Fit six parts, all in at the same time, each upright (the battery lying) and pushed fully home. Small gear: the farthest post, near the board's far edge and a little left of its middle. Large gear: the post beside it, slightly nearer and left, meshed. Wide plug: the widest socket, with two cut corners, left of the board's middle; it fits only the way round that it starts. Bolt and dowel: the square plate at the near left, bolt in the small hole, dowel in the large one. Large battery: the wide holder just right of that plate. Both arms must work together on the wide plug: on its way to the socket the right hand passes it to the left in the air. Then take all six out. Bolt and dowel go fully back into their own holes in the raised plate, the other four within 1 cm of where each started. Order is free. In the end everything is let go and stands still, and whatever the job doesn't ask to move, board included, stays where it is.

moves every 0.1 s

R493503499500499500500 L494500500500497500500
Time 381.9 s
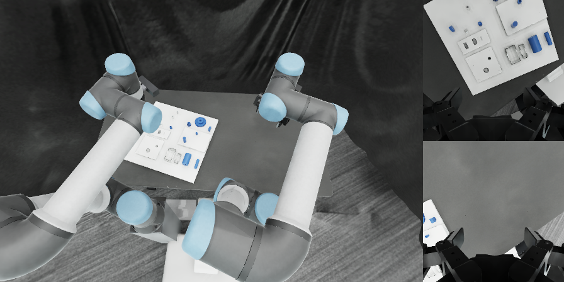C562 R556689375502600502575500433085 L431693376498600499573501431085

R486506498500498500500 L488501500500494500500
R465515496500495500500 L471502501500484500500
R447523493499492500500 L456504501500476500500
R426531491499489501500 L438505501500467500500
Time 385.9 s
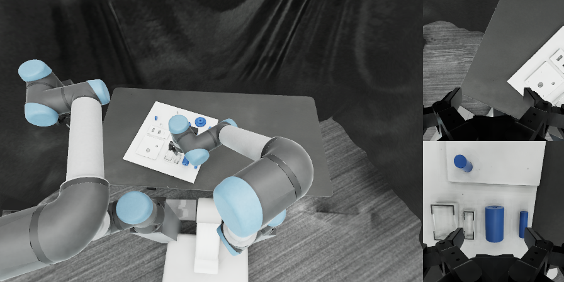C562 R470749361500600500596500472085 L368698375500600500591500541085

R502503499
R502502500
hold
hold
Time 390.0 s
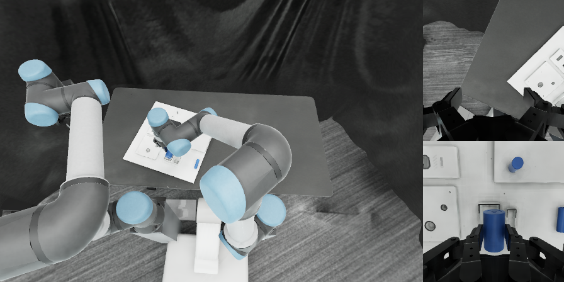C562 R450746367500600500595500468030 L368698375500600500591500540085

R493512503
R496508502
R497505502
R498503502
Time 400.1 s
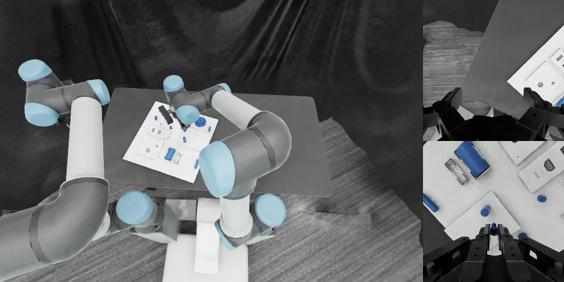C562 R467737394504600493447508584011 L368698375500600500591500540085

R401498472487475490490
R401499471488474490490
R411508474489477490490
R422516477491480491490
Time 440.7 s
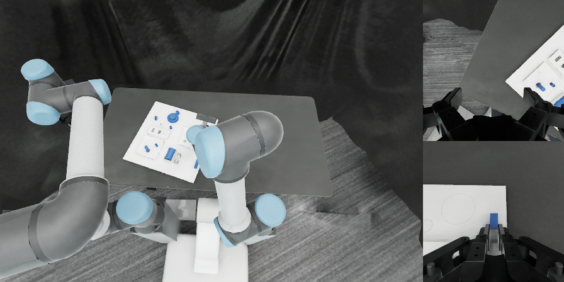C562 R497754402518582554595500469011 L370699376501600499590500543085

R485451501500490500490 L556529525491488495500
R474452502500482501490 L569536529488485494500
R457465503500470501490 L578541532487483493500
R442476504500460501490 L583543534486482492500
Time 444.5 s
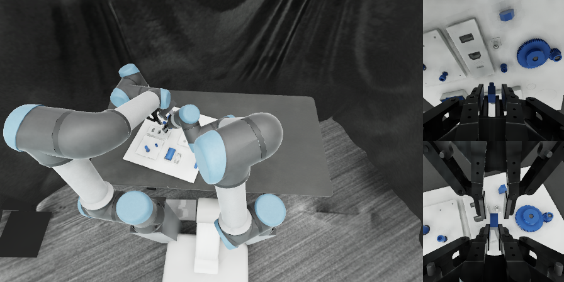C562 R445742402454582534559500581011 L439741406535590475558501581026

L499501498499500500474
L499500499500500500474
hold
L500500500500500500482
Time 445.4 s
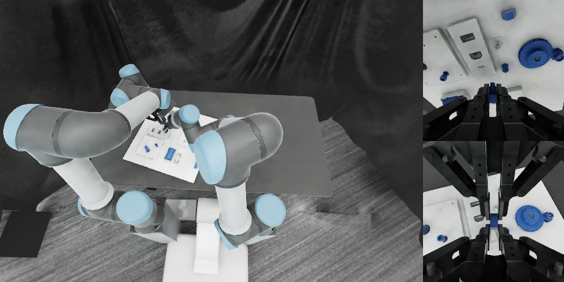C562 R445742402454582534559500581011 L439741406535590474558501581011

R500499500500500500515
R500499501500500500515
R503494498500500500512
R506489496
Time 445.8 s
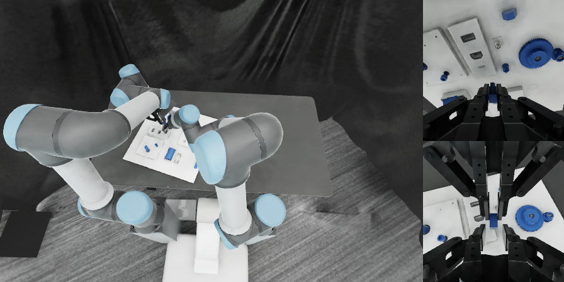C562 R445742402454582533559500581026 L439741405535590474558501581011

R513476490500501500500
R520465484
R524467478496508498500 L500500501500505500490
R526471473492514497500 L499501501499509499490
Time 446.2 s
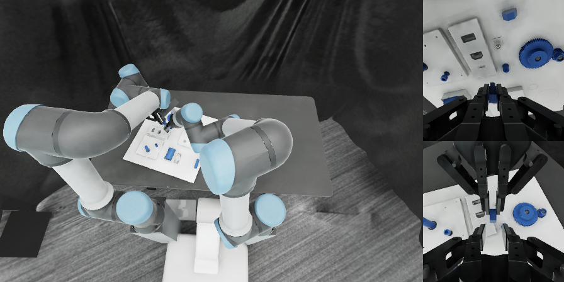C562 R449735399455583534561501580026 L438741405534590474559501581011

R528484468485526495500 L497503500498523499490
R529494463479535495500 L496507499496535499490
R529502459474543496500 L493510498494550500490
R530506456472548498500 L492512498492562501490
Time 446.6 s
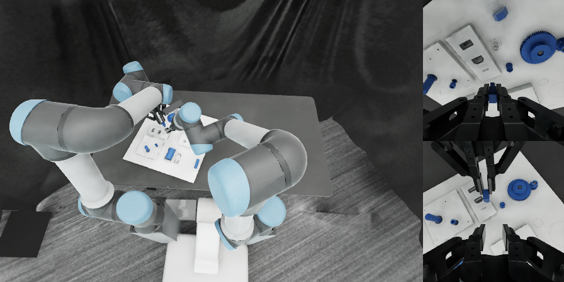C562 R455733392465588531576507565026 L437742405529589466573502568011

R530508454470551501500 L490513498491569502490
R529509454470553504500 L489514498490574504490
R528509455471553508500 L490513498490571504490
R527509456472552511500 L490512499491566505490
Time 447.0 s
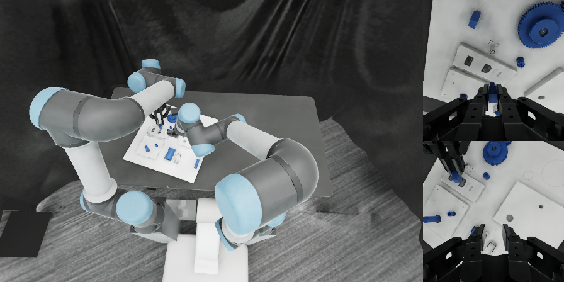C562 R463735381476595519596520518026 L434745404498587450599508510011

R523508462477547512500 L493516500493554504490
R520507466480541512500 L495521501495542504490
R515505474486532510500 L497523501497528503490
R511504481490524508500 L499524500498517502490
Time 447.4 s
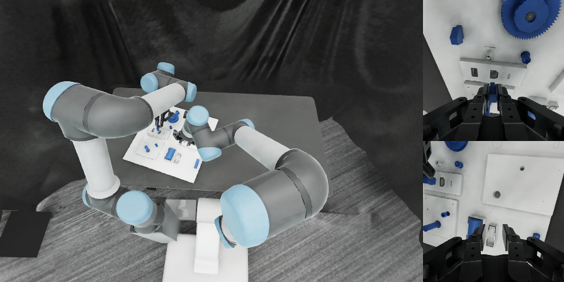C562 R469737373473596512594529480026 L432749405477584451595510472011

R507502488494515506500 L500519499498509501490
R504501493496509504500 L501514499499504501490
R502500496498505502500 L501509499
R501500498 L501506499
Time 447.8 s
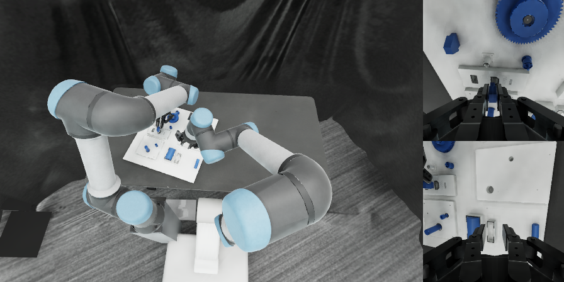C562 R470737371471595510590531470026 L432752405474584452594510467011

L501505498
L501504498
L501503498
L501502499
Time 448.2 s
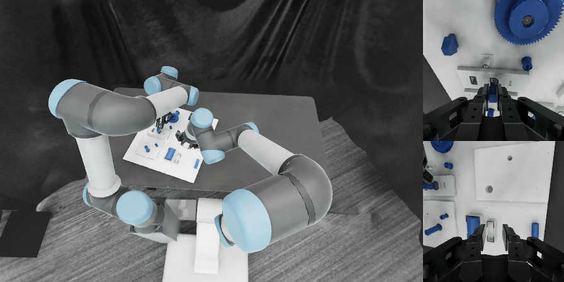C562 R470737370471595510590531468026 L432753405473583452594511467011

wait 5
L500500500
L499501500
L499502500
L499503500
L499504500
L499504500
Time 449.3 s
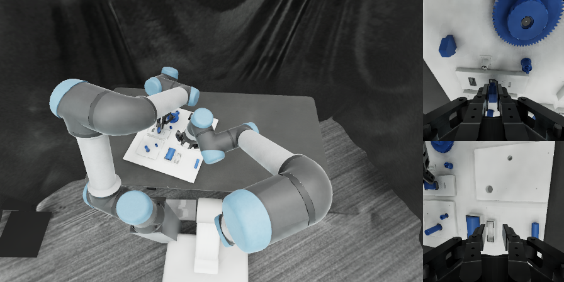C562 R470737370471595510590531468026 L433753404473583452594511467011

L499504500500500499490
L500503500501500498490
L500503500502500497490
L500502500502500496490
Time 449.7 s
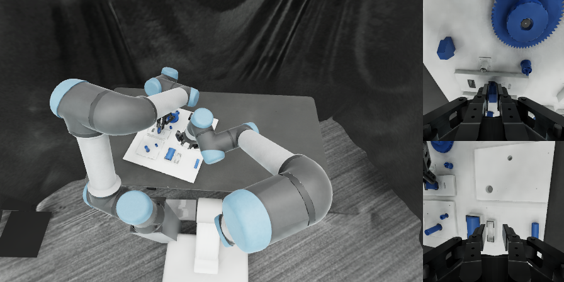C562 R470737370471595510590531468026 L433754405474584452594510467011

L499502500505500492490
L497502499507499489490
L497502499507499489490
L497503499506499490490
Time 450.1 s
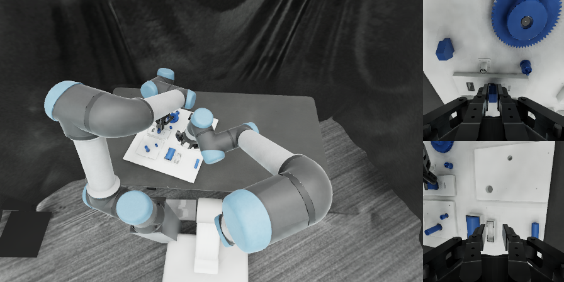C562 R470737370471595510590531468026 L432755404480587456594505467011

L498504499505500492490
L498504499504500493490
L498503500503500495490
L499501500502500496490
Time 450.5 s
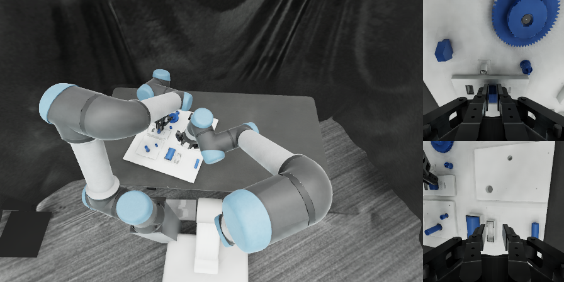C562 R470737370471595510590531468026 L432756404485590459594501467011

hold
L500500500500500500490
hold
hold
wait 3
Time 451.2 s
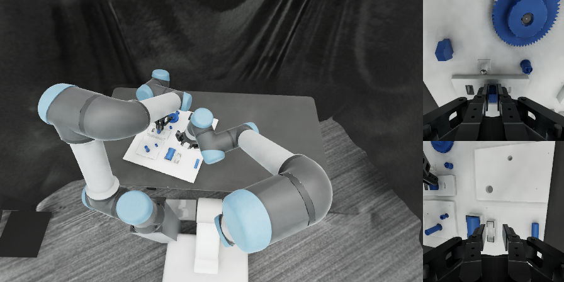C562 R470737370471595510590531468026 L432756404485590459595501467011

L500500500500500500515
L500500500500500499515
L500500500500500499515
L500500500500500499515
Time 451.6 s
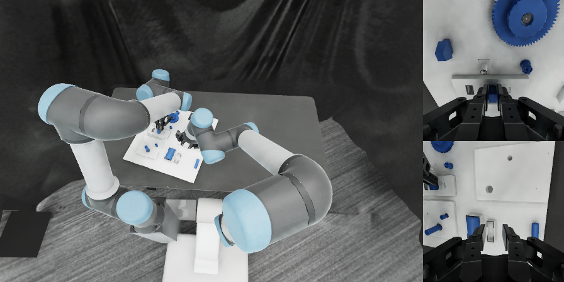C562 R470737370471595510590531468026 L432756404485590459594501467019

L501493503500500500514
L502486506
L500471510501499500500
L498457513502497499500
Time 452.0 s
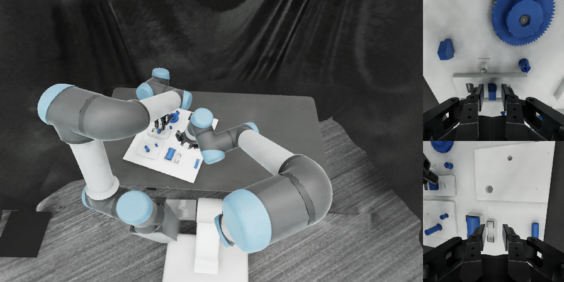C562 R470737370471595510590531468026 L432754405485590459595500467026

L481449504505492498540
L465445494508487497540
L447442482511482497540
L434441473513478497540
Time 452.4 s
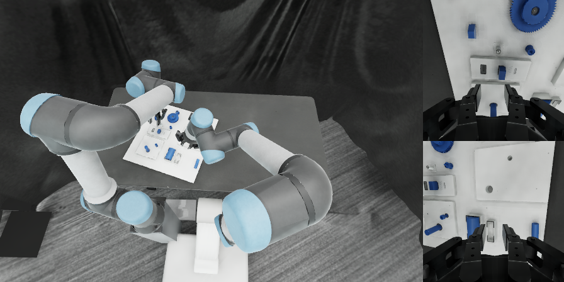C562 R470737370471595510590531468026 L426741404490592463597500476041

R495502500499500498517 L425440467515475497540
R491504500499500497517 L420440463515474497537
R477509499496500492517 L418439461516473498524
R465515498495500487517 L417439461516473499519
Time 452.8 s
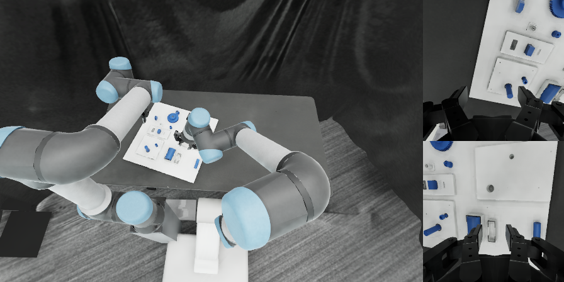C562 R468738370474596509591528468038 L407727396499596473600500497075

R453520497493500482509 L417439460516473500515
R444524497491500478500 L417440460516473501506
R446526497492500479500 L418441460516474502500
R451528497493500481500 L419442460516474502500
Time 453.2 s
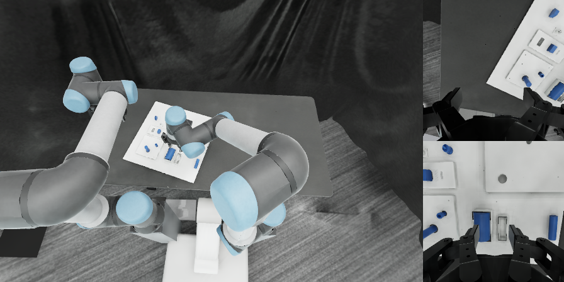C562 R456743369490599503594511467043 L388713386503599486598500519085

R464525497495500486500 L427448464514477503500
R476523498497500491500 L435452468512479503500
R486516499498500495500 L450462476509484503500
R493511499 L463471482507488502500
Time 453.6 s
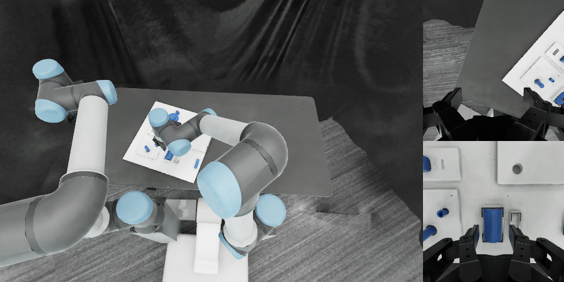C562 R449749369499600500594501467043 L373702378502600496593500536085

R496506499 L476480488505492502500
R498503499 L486487493503495501500
L492492496502497501500
L495495498
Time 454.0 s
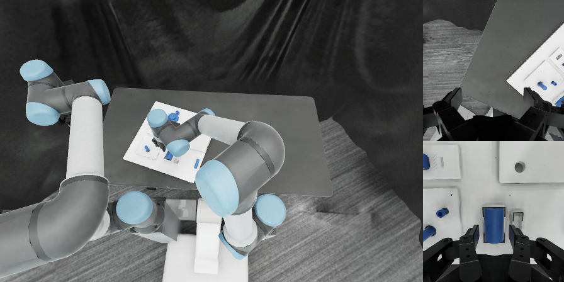C562 R449750368500600500594500467043 L369699375501600499592500540085

L497496499
L498497499
L499497500
L499497500
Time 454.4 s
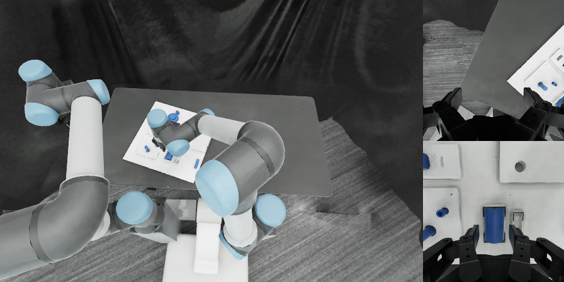C562 R449750368500600500594500467043 L368698375500600500591500541085

hold
hold
hold
hold
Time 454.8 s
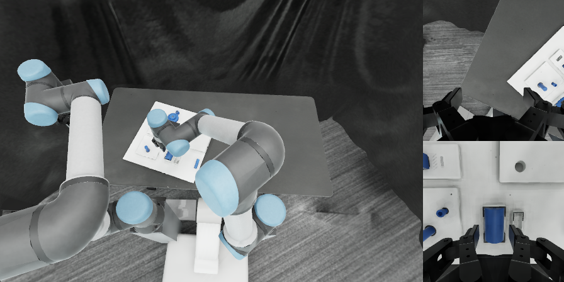C562 R449750368500600500594500467043 L368698375500600500591500541085

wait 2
R501506501
R501512501
R501517501
R502520500
R502516500
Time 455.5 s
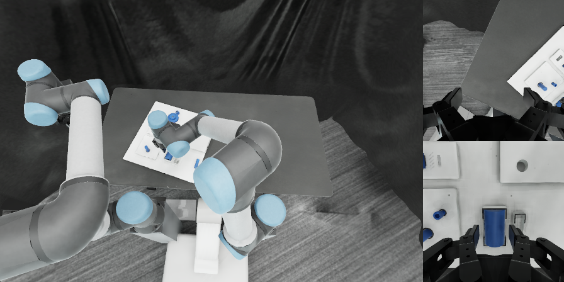C562 R449753368500600500594500467043 L368698375500600500591500541085

R502512500
R501507500
R501505500
R501503500500499500460
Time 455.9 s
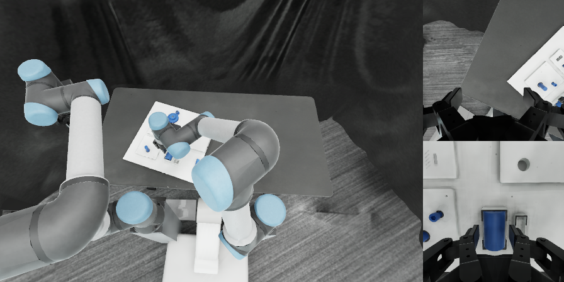C562 R449755368500600500594500467043 L368698375500600500591500541085

R501502500500499500460
R501501500500499500460
hold
R501500500500500500466
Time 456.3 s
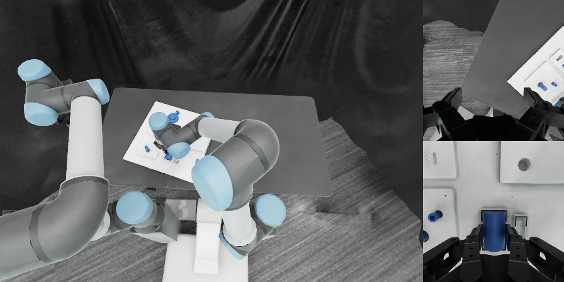C562 R449755368500600500595500468030 L368698375500600500591500541085

R501500500500500500470
R501500500500500500470
R501500500500500500470
R500494501
R499489502
R498476502
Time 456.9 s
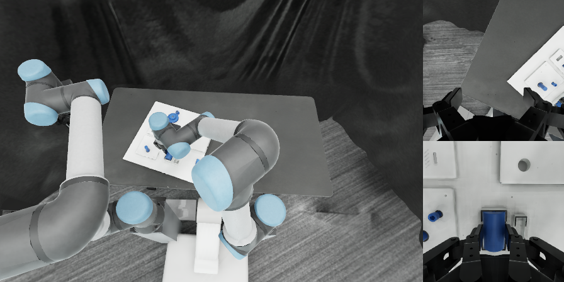C562 R449755368500600500595500468030 L368698375500600500591500541085

R497463503
R502458501
R508458498
R528468490501499500490
